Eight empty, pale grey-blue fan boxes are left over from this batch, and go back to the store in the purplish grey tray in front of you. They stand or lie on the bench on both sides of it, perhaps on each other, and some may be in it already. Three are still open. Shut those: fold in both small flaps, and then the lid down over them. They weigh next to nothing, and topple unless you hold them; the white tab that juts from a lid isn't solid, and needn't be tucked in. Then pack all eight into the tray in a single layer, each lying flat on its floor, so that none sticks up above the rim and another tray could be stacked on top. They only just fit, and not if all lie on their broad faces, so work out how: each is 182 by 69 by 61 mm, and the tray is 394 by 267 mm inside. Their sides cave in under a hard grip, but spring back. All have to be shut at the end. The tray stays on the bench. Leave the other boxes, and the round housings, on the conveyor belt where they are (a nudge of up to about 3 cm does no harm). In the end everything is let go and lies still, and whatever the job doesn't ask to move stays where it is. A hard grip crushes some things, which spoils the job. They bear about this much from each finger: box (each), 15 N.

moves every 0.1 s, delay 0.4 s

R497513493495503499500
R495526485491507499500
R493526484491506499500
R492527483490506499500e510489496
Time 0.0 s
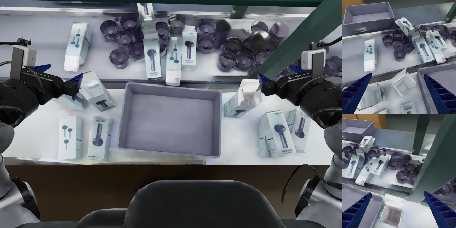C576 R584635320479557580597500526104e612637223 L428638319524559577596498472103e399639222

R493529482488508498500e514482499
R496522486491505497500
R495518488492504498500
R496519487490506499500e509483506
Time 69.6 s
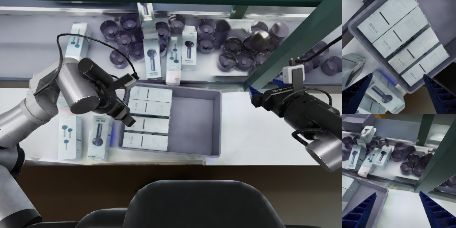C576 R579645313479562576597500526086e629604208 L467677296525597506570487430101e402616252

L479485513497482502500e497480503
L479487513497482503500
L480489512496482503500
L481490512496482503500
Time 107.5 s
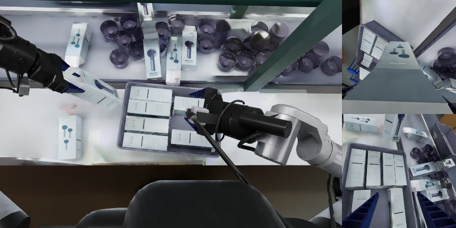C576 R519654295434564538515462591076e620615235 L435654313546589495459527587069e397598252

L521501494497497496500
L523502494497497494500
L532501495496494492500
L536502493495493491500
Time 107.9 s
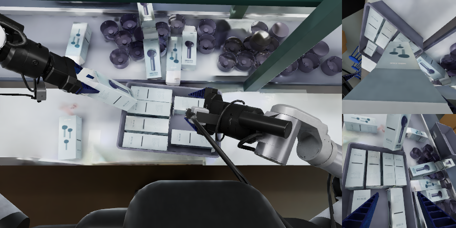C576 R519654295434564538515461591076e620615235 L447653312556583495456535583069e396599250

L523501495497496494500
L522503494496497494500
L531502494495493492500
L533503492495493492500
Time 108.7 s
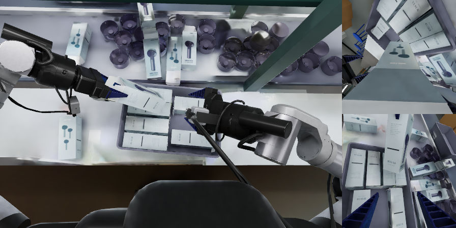C576 R519654295434564538515461591076e620615235 L470655307571570497451553569069e395605247

L523504494494493493500
L521505492495495493500e501516495
L514503494496497495500e501513496
L511501497496496496500
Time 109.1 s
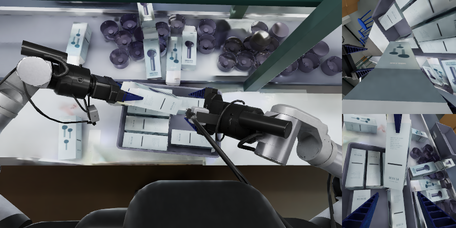C576 R519654295434564538515461591076e620615235 L482656305580561499451565559069e394610245

L511500498497496496500
L510502496497497496500
L509502497497497497500
L507501497498498498500
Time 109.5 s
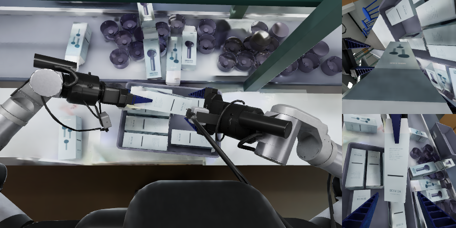C576 R519654295434564538515461591076e620615235 L489658303584554501453572550069e395614243

L506501497498498498500
L506502498498498498500
L507501498498498498500
L506501498498498498500
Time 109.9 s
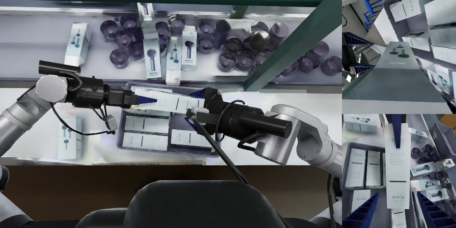C576 R519654295434564538515461591076e620615235 L492658302586550504454576545069e395616242

L503501498
hold
hold
hold
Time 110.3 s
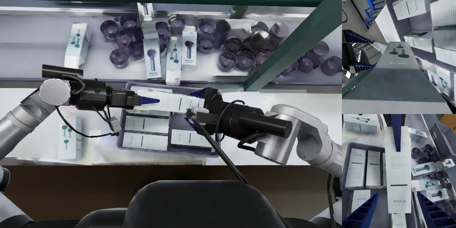C576 R519654295434564538515461591076e620615235 L494659302588548505454579542069e395617242

R491508505
R483516510
R478520510499500501495
R479520511499500501495
R488512506499500501494
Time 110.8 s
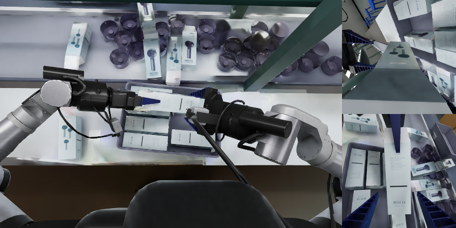C576 R518654296434564539515461591076e619616236 L495659301588548505455579541069e395617242

R497505501500500500494
R499501500500500500494
R499501498499500500494
R499501498499500500494
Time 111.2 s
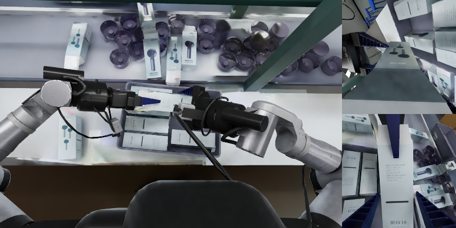C576 R511661300433563539515461591072e613623241 L495659301588548505455579541069e395618242

R499501499500500500494
R499500500500500500494
R499500500500500500495
R499500500500500500495
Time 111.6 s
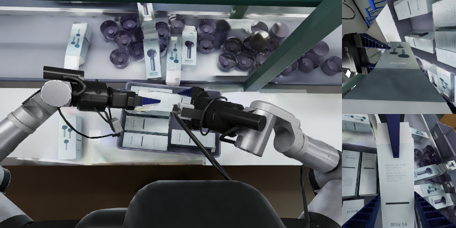C576 R511662300433564539516461591063e612624241 L495659301588547505455579541069e395618242

R499500500500500500507
L500500500500500500514
L500500500500500500510
hold
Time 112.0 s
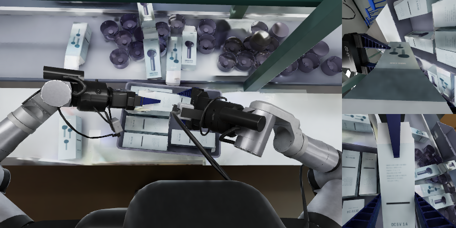C576 R511662300434564539516461591061e612624241 L495659301588547505455579541069e395618242

hold
hold
hold
L490494499
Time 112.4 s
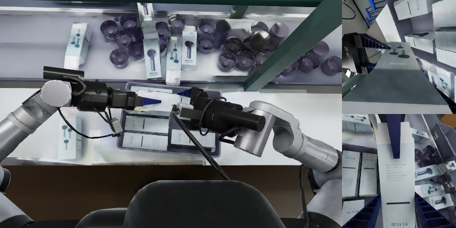C576 R510662300433564539516461591061e612624242 L495659301588547505455579541080e394617241

L480488499
L474486501
L475487501
L485493502501499501495
L495498502501500501495
L500500501501500500494
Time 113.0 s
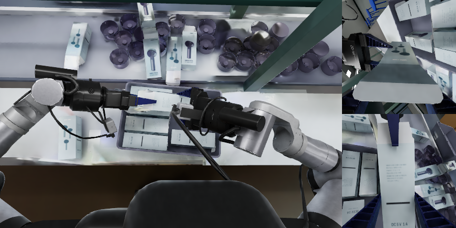C576 R510662300433564539516461591061e612624242 L490656300588547505455580541080e393615240

L500500502501500500494
L500500502500500500494
L500500501500500500494
L500501501500499500494
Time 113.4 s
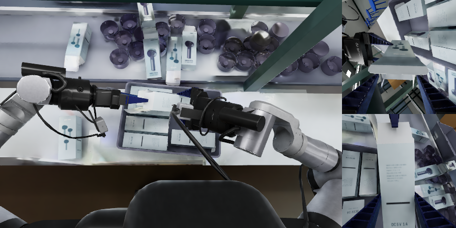C576 R510662300434564539516461591061e612624242 L485653300588548505455579541074e391613238

L500501500500500500494
L500500500500500500494
L501500501500500500494
L501500501500500500494
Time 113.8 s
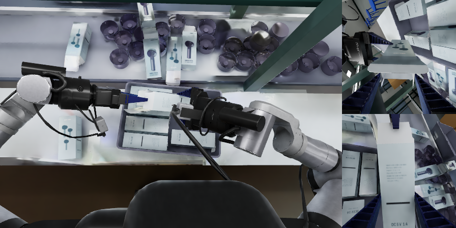C576 R510662300434564539516461591061e612624242 L485653301588548505455579541066e391613238

L501501500500500500494
L500501500500500500494
L501501500500500500494
L504502500500500500494
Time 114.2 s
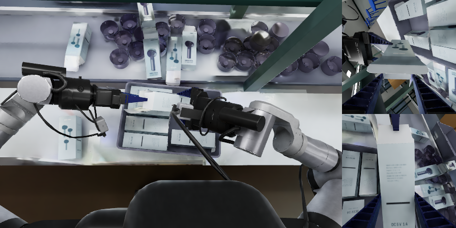C576 R510662300434564539516461591061e612624242 L485653301588548505455579541058e391613238

L507504500500500500494
L508503500500500500494
L508503500500500500494
L505502500500500500494
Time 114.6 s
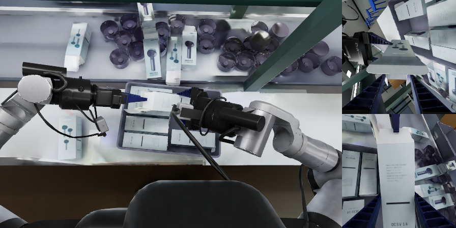C576 R510662300434564539516461591061e612624242 L486654301588548505455579541049e391613238

L503501500500500500494
L502500500500500500494
L502499499500500500494
L488493498500500500495
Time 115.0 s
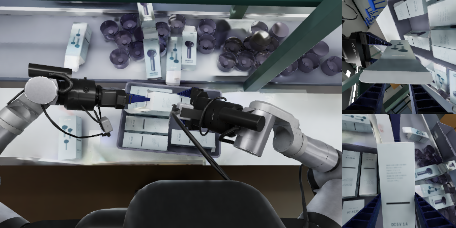C576 R510662300434564539516461591061e612624242 L488655301588548505454579541040e392614239

L474486497
L467484498
L480490499
L482495491
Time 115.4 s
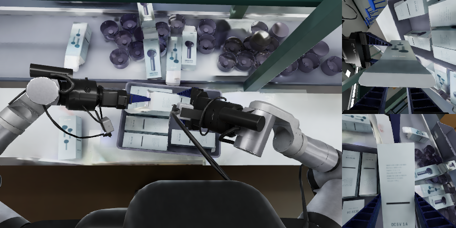C576 R510662300434564539516461591061e612624242 L488655301588548505454579541032e392614239

L476495481
L477497482
L490506478
L500514471
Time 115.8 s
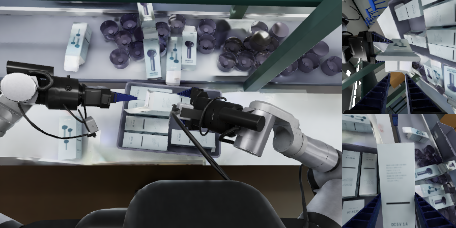C576 R510662300434564539516461591061e612624242 L478650299588548506454579541031e388609234

L502517469
L513511491
L525507513
L521501515
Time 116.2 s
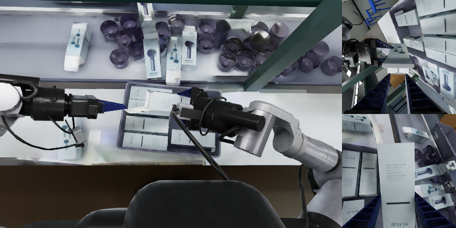C576 R510662300434564539516461591061e612624242 L471651291588548506454579541031e384605226

L512495520
L510491529
L508491524
L513496522
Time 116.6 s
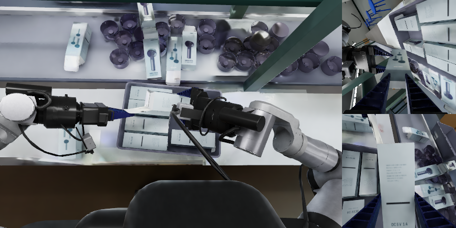C576 R510662300434564539516461591061e612624242 L478655289588548505454579541031e385607226

L519500523
L515499516
L510502507
L510505503
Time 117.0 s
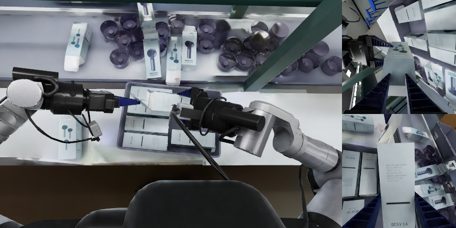C576 R510662300434564539516461591061e612624242 L482653298588548506454579541031e389611234

L507503502
L502501501
L494496500
L489493500
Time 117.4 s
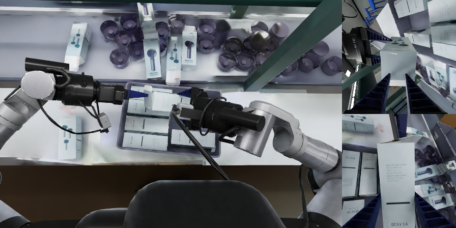C576 R510662300434564539516461591061e612624242 L488653304588548505454579541031e392613241

L487493500e497499494
L489495500e497501495
L492496500
L494496500
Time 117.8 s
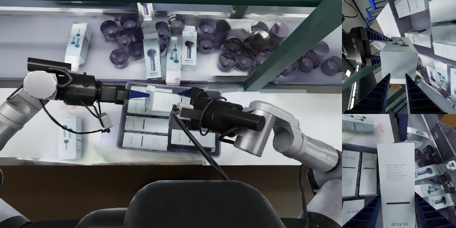C576 R510662300434564539516461591061e612624242 L488653304588548505454579541031e393614241

L494497500
L494497500
L494497500
L494497500
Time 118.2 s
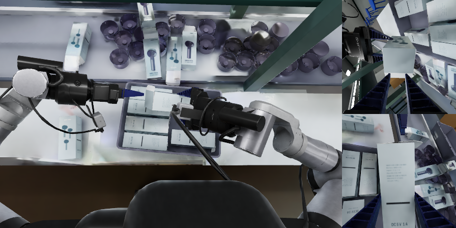C576 R510662300434564539516461591061e612624242 L484651304588548505454579541031e392613239

L496498500
L498499500
hold
hold
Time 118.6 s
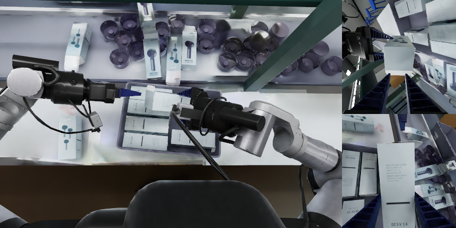C576 R510662300434564539516461591061e612624242 L482650304588548505454579541031e391612238

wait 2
R508507498495500495500 L487503495505507502540
R516514496489501489500 L475506490510513504540
R521515498488501487500 L471508491511513504540
R520515497489501487500 L472508490512513505522
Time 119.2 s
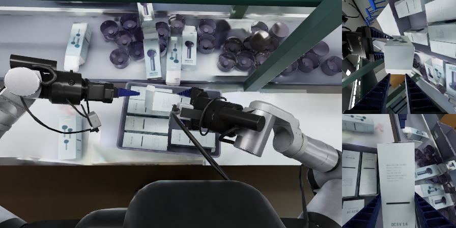C576 R510662300434564539516461591061e612624242 L481649304588548505454579541031e391612238

R521516496489501486500 L472508490512512506509
R519516494488501487500 L473508490512512506500
R519516495488501487500 L474509490512512506500
R520517494488501487500 L475509490512512506500
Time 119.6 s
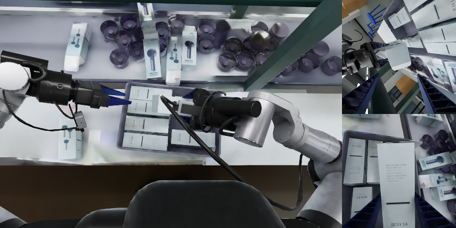C576 R517667298444578529512473596061e610620248 L471652299585553497460569560081e390612237

R521517493489501487500 L475509490512512506500
R521518492489501487500 L475509490512512507500
R512511496493500492500 L476510491511512507500
R503503499 L478510491511513506500
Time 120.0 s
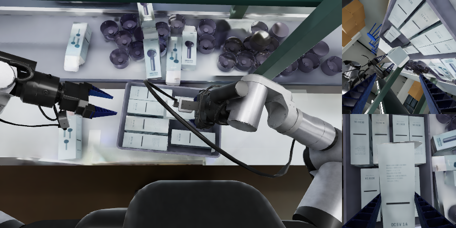C576 R526674296462591514509488599061e605617254 L460655294579561492468552579086e389610236

L478510492512513506500
L477510492512513507500
L478511492511514507500
L480511492510514506500
